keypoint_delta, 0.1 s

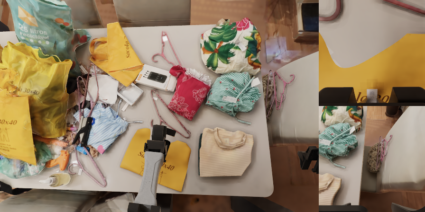R 491 834 10, 0 70 71, 100 -1 1, 74. L -90 1020 -8, 0 100 1, 94 0 -33, 14. Camera 1057, -8 97 24, 100 8 0

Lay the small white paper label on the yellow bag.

R500500500500500500500500500 L502509501494500497502500493
